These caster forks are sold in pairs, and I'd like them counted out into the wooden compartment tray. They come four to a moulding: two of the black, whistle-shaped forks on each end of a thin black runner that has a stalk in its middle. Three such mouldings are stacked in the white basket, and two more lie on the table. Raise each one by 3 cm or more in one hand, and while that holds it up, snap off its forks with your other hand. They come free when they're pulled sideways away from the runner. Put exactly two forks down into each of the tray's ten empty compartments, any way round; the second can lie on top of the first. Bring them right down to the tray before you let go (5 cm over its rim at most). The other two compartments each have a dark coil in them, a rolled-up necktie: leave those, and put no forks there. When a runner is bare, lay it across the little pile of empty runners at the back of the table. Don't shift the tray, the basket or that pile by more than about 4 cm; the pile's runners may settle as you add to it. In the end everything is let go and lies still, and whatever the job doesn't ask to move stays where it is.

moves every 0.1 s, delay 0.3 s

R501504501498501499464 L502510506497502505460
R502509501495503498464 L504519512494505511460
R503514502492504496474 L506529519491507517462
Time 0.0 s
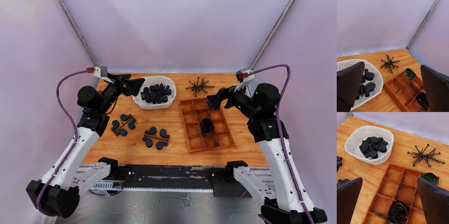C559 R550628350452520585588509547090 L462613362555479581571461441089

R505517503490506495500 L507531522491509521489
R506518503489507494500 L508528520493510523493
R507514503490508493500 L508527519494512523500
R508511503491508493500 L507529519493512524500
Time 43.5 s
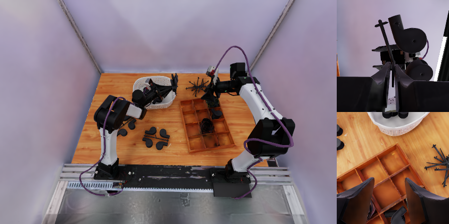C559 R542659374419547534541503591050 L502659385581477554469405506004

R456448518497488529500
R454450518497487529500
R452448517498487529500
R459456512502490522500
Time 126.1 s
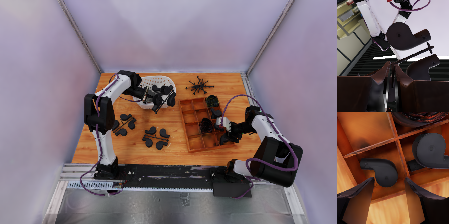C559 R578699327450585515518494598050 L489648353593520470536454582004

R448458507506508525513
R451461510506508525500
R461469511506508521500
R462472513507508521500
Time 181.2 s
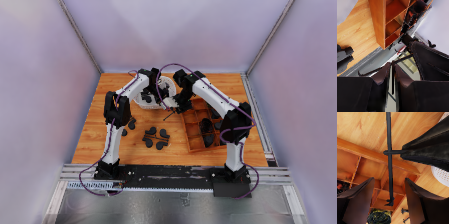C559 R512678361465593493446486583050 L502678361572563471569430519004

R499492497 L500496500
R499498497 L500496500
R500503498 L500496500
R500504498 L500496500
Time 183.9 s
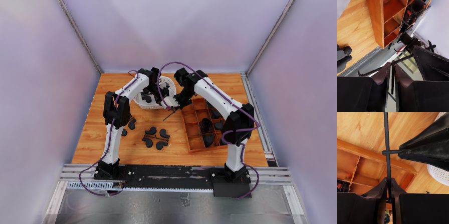C559 R512675360462592495446482582006 L502677361572563471569430519004

R499497501
R499498500 L500501501501500500521
L500501501501500500521
R499498501 L500501501501500500518
R499498502
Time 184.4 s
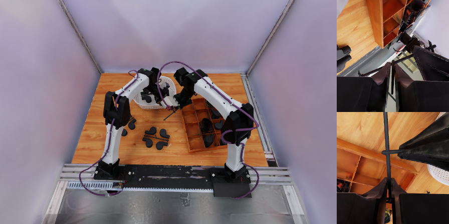C559 R512675360462592494446483583006 L502677361573562471568429519004

R498498502
hold
hold
R509504498501502501495 L490498512501500502500
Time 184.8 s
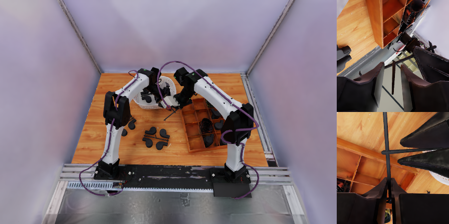C559 R512675360462592494446484583006 L502677361573562471568429519024

R519509495500505502495 L481495523502499504500
R521509494500506503495 L480495525503499504500
R528504506500512505495 L475504528504496509500
R530504515498517506495 L470510527506493514500
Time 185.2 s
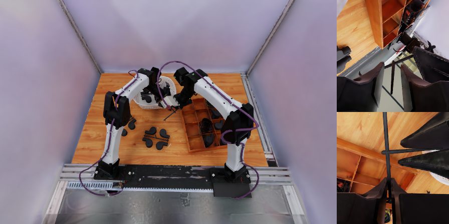C559 R512676360462592494446483583006 L502676362573563472568429517024

R522499521500516507495 L476516520504494515500
R522498527501518509495 L477520521506494517516
R519500529500519510495 L476520524508492519516
R514501525500516509495 L478518523508492517512
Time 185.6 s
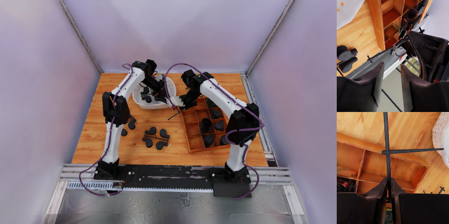C559 R521680362460592496457485589006 L497671371571568481570430513024

R518504530499518509495 L477517526509490518500
R517507533498519509495 L476513529512489518500
R513506531498516509495 L479510527512490516500
R515504536499518509495 L478507529515490517500
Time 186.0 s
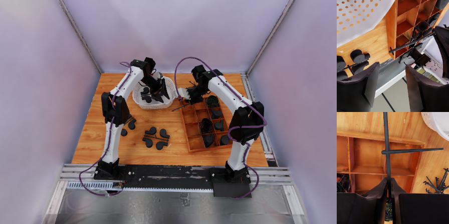C559 R529679370454589504475483595005 L492675375562578489578439511040

R516501539500519510495 L477504530516489517500
R513499534501517509495 L479503526515490515500
R516500537500518509495 L478504526515490516500
R517501538500520510495 L478506527515489517500
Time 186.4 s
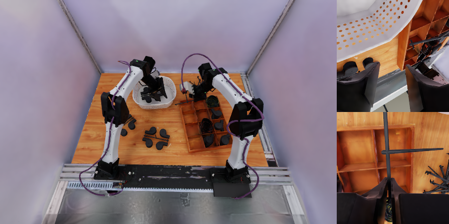C559 R535683378451587508493486599005 L488678380551586501585449511040

R513500535501517509495 L481506525514490516500
R516502537500519509495 L480507526515490517500
R518502539500520510495 L480506527516489518500
R514500537501517509495 L483504524515490516500
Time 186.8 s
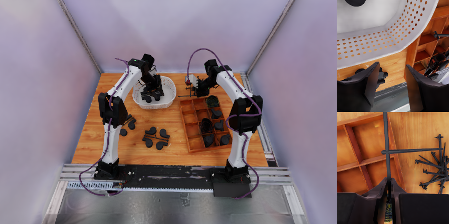C559 R541684388448584517512488599005 L483678386539591515590459511040

R518503538501519509495 L483502526516490516500
R519504539500520509495 L481502528517489517500
R515502536501517509495 L482501526516490515500
R517504538501518509495 L480501527517489516500
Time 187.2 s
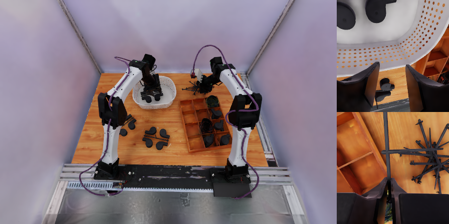C559 R548687398447581525531492595005 L479681391526593527594470513040

R518507537501518509495 L481500527518490516500
R517506536501518508495 L481498527517490515500
R513510530502514507495 L483496525516490514500
R509512523502510506495 L485495523515491512500
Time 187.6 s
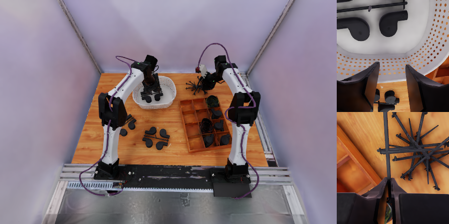C559 R554690407447579532548497588005 L475683395512592538597481516040

R505512518503507504495 L486496520513492511500
R503511516504505503495 L487496517511493509500
R503510514504504503495 L489495516510493508500
R504511511503503502495 L489495514509494507500
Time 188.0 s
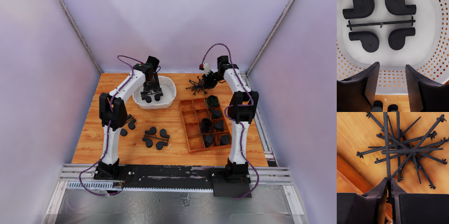C559 R558695413448577537560501580005 L472684400500588548598489519040

R505513509502503502495 L490496512508494507500
R505515508501503502495 L491497511508494506500
R505515507501503502495 L491497510508495506500
R504514507502503502495 L492497510507495506500
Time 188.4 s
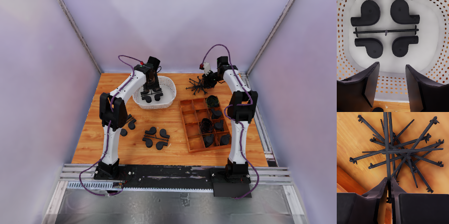C559 R558696416448576541562500578005 L471683402495585553598493521040

R504511506502502502495 L492495509507495505500
R503507505 L494492509507496504500
R503504505 L494493509506496504500
R503503505 L494494507505496504500
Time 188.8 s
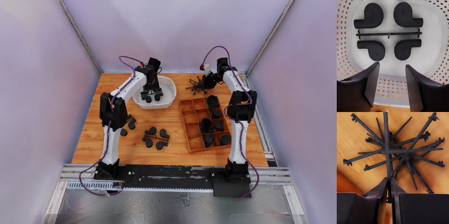C559 R558699417449575541564502577005 L470685403492584554597495522040

R503503504 L494494507505496504500
R503503503 L496494506505497503500
R502503503 L497495505504497502500
R501502502 L498496503502498501500
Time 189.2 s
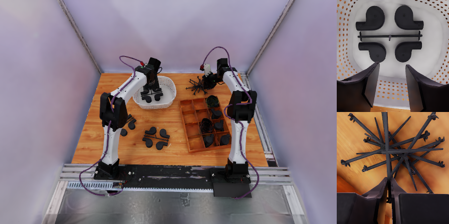C559 R559700417449575542564501576005 L469684404490583556597496523040

R500499502 L498498501
hold
hold
hold
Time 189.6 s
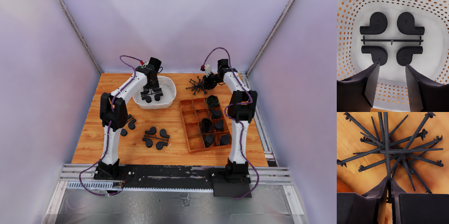C559 R560701418448574543565501576005 L469683405486580558597498525040

hold
R500505499 L499507507499501499494
R499510499 L497516515499501500494
R500510499500500499515 L496527523499501500495
R500505501500500499515 L495541530498502500500
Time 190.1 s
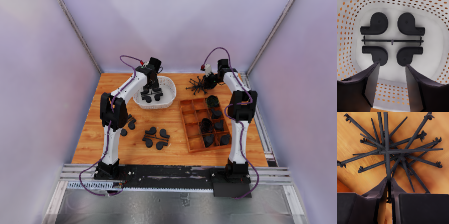C559 R559701418448574543565501576005 L468683405486580558597498526039

R500500502501500499514 L493546525496502501500
R500499503 L493557518494503501500
R500499503 L497558512495504501500
R500499503 L501549511497504500500
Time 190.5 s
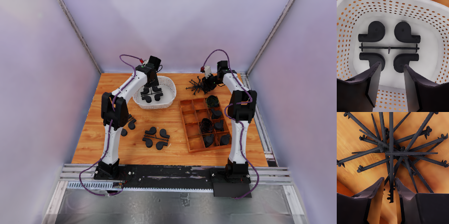C559 R559704417448574542565502576019 L468684410486578561596496527034

R500484502 L501544506496504501500
R501469501 L499539502495503501500
R501469501 L498534499494503501500
R507464493 L497532498494503501500
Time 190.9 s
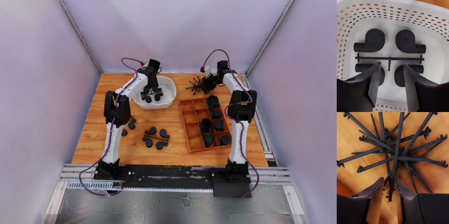C559 R559704417448574543565502576019 L467692414486578561596496527034

R513467484 L497531497494503501500
R517463479497500500500 L497531497494503501500
R516459484 L496530497494503502500
R515453485503499500500 L497522498495502501500
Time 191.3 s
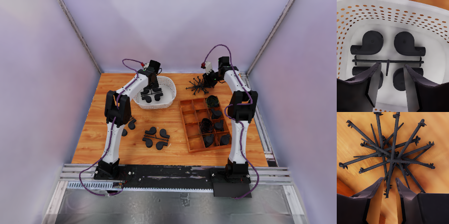C559 R560697419448573544565500576019 L468694415487578561596496527034

R512450486505498500500 L498510499497501501500
R511451485506497500500
R510455485505497500500 L501493501
R509463485504497499500 L501493501
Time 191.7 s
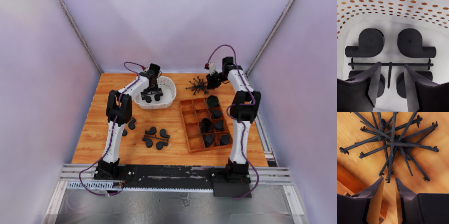C559 R565696414449576541567505574019 L467702414487581557597498525034

R507471485502497499500 L501493501
R505474485502497500500 L501493501
R505474485 L501493501
R506472485502498500500 L501493501
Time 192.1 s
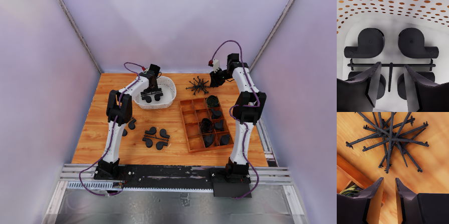C559 R568688413449575543566502575019 L467703414487582556597499524034

R506470486503498500500 L501494500
R504472488503498500500 L501497499
R501474489503498500500 L500498499
R500477490502498500500 L500498499
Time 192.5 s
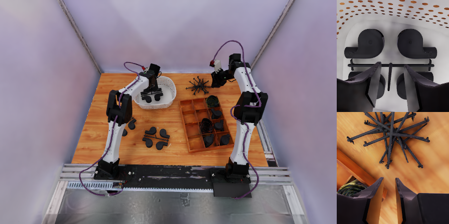C559 R570688411449575542566503575019 L467702415487581557597498524034

R499478490 L501498500
R499478490502498500500 L501497500
R499478491503498500500 L501497500
R500479493503498500500 L501498500
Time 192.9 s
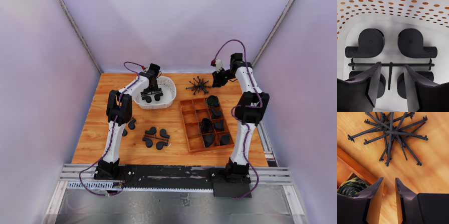C559 R571687411449575542566503575019 L467702414487582556597499524034

R500484495 L500498500
R500493498 L500498501
R500502500 L500498501
R500506501 L500498501
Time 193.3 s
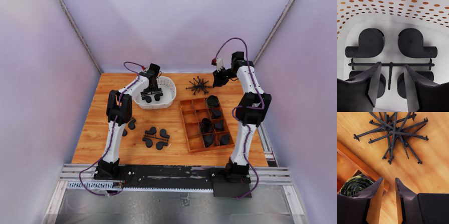C559 R571682409448574543565501576019 L467702414487582556597499524034

R500505501 L500498501
R500505502 L499498501
R500505502 L500498501
R500505502 L500498501
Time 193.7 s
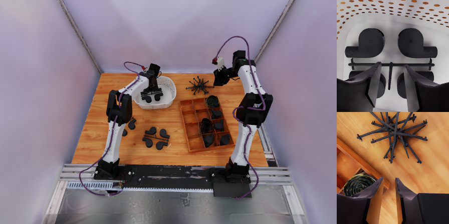C559 R571680408448574543565501576019 L467702414487582556597499524034

R500505502 L500498501
R500505502 L500498501
R500504502 L500498501
R500504502
R500504502
R500504502
R500504502
R500502502
hold
R500498502
R501497502
R500498501
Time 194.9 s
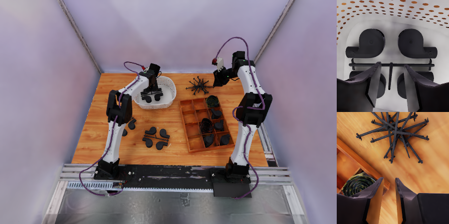C559 R571681408448574542565502576019 L466702414487581557597499524034

hold
hold
hold
hold
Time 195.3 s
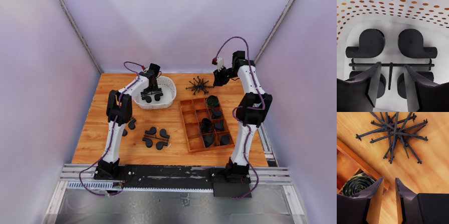C559 R571681408448574543565501576019 L466702414487581557597499524034

hold
L500499500500500500466
L500499500500500500466
L500499500500500500478
hold
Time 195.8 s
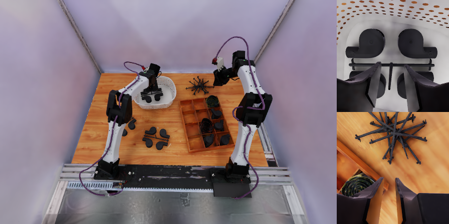C559 R571681409448573543565501576019 L466702414487581557597499524028

hold
hold
hold
hold
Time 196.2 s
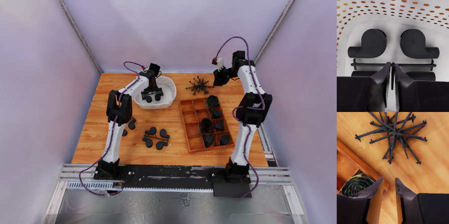C559 R571681409448574543565501576019 L466702414486581557597499525004

R495496497502498501534 L500485500
R489494493503497502534 L500470500
R487492493503496503525 L501467500
R485481494506495504500 L501462498500500498496
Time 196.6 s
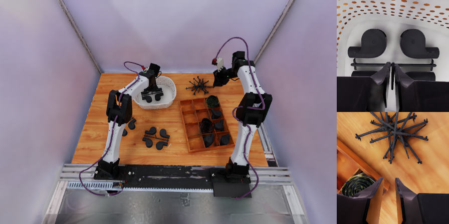C559 R571682408448574543565502576024 L466702414486581556597499525004

R484471497510495504500 L499464493497500498496
R481471495510494505500 L498460491496500498496
R482473496509494504500 L500469492497500498496
R477474496510493505500 L501477486493498491496
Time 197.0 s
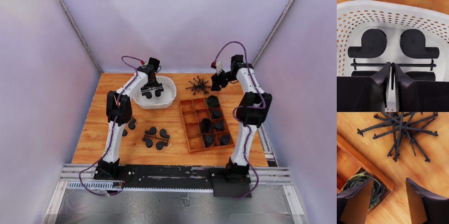C559 R570686406446574540564505577053 L467691416487580559597497525004

R473476492510491506500 L501488478487497485496
R468476486511489508500 L502487474484496479496
R465471487513488509500 L502485477485494475496
R465468488514488509500 L502496476483494475496
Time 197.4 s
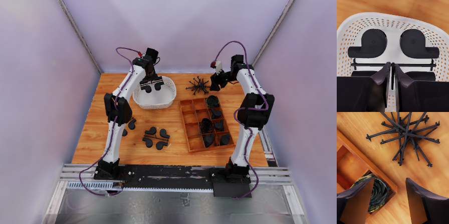C559 R566683403443571541562504579053 L468675415491579561596492525004

R465468489515488509500 L505504473481495474496
R465470489514488509500 L509501473482495473496
R464472487514488509500 L512491475485495471496
R465472487514488509500 L511484475486494470496
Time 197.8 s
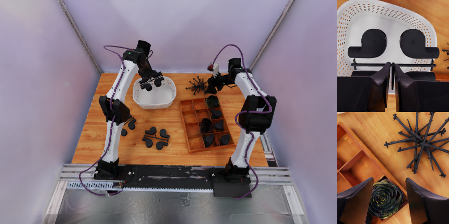C559 R558681398435565540555503583053 L468665410505584555591474532004

R465472486514488510500 L511480476487494469496
R465471487514488510500 L512482477487495469496
R465471487513488510500 L513485479487495469496
R465472486513488510500 L515487482487496469496
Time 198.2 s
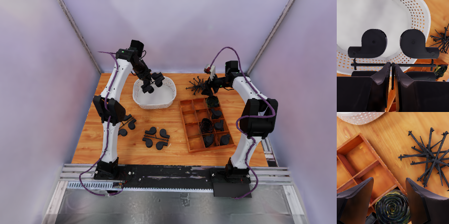C559 R549678393427557539547500588053 L469663404522587545580458542004

R465473485512488510500 L516487484487496469496
R466474484511488510500 L515487484486497469496
R466473484511489510500 L514487483486497469496
R466473483511489511500 L514487482485498469496
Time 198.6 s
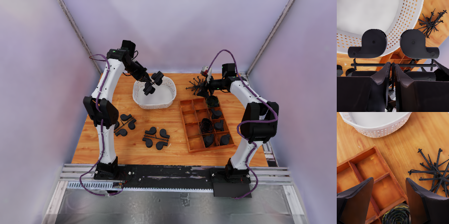C559 R541674389420548536539495592053 L470657397539584537565446554004

R466473482511489511500 L514487482485499469496
R467472483511489511500 L514486482484499468496
R467472483511489510500 L514488481484500468496
R467473483511489510500 L513489480483500469496
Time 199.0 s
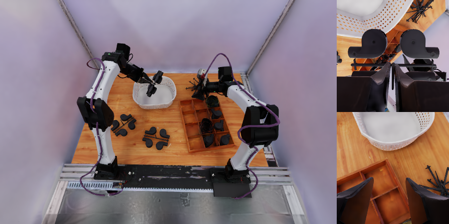C559 R532672385414539532531491595053 L471655392556578529548441565004

R467474482510489510500 L512488480482501469496
R468474482510489510500 L512487480482502469496
R469474482510489510500 L510488480482502468496
R469474481510489510500 L509489478481502468496
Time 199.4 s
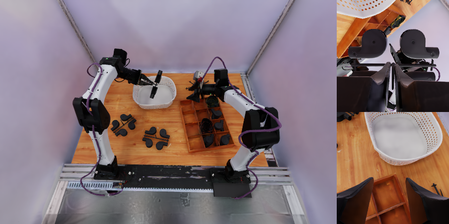C559 R523668380408530526523486596053 L474653386571567521532443575004

R469474481510489510500 L508489478480502468496
R477477486509492508500 L506487485486503474496
R479478487508493508500 L505486486487503475496
R482479488508493507500 L503487487489503477496
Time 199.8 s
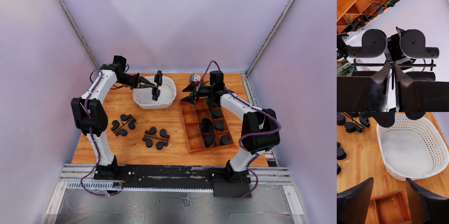C559 R514665375404522519515481597053 L477653381584553512519451585004

R482480487507493507500 L502491484487503477496
R485481489506494506500 L501491487489503481496
R487483490505495505500 L500490489491503482496
R489485492505496504500 L500490490492504483496
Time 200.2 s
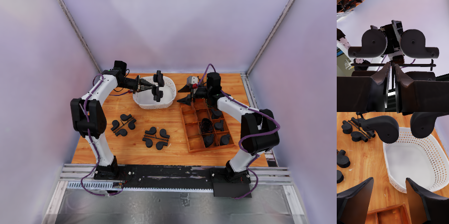C559 R508663372402515514510476597053 L478652377591540508511458590004

R489486491504496504500 L500493488492504484496
R488487491504496504500 L500494488491504484496
R489488491504496504500 L500495487491504485496
R489488491504496503500 L500494487492505485496
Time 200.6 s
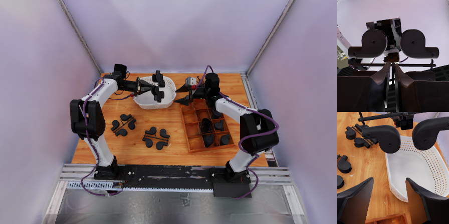C559 R505660370401511511508473596053 L479651376595532506506463593004

R491489492503497503500 L500493488494505486496
R493491494502497502500 L500494489495505488496
R496492496 L499496489496506490496
R497493497 L499496489497506491496
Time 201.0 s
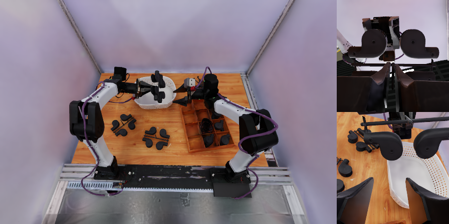C559 R502659368401508508505470595053 L479650375596526506502468595004

R497493497 L499498489497506492496
R497493497 L499499490497506493496
R498494498 L499500490497506494496
R498494498 L499499492497505495496
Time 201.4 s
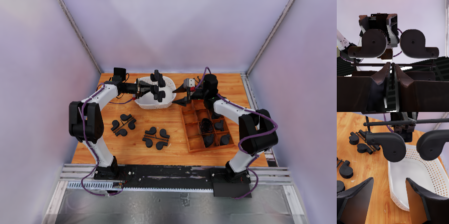C559 R502658368401507507504470595053 L479649375597522506501469595004

R499494499 L499501494497503496496
R499495500 L499503496497502498496
R500495500 L500505499
R500496501 L500502501
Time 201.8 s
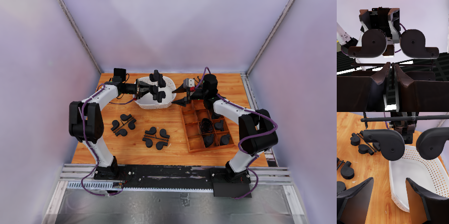C559 R501658367400507506504470595053 L479648373598517503503470595004

R500497501 L500502502
R500498501 L500503502
R500499502 L500503502
L500502502
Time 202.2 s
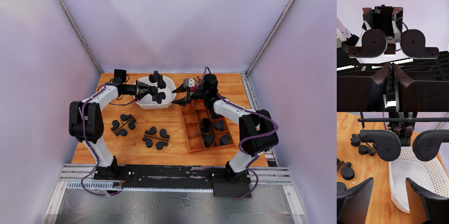C559 R501657367400507506504470595053 L479648372599516501504471596004

L500502502
L500502503
L500502503
L500501503
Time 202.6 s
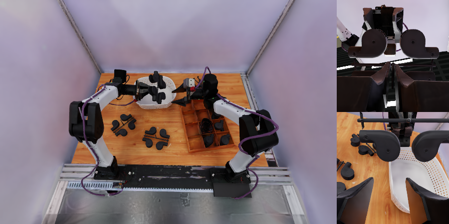C559 R501657367400507506504469595053 L479648371599516500504472596004

L500499502
L500498502
L500498502
L500498501
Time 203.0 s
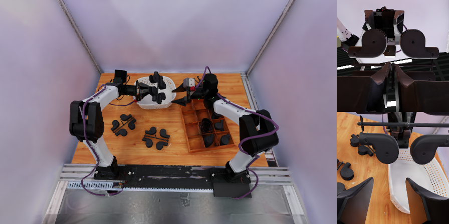C559 R501657367400506506504469595053 L479649372599516500504473596004

hold
hold
hold
R489502499499501501500
